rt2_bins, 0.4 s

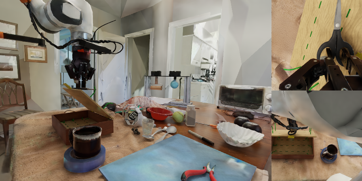R 400 199 190, -2 -3 -100, -97 -26 3, 19. Camera 166 -401 233, 68 73 -9, 74 -68 3

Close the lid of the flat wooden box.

0 125 128 92 128 128 128 229
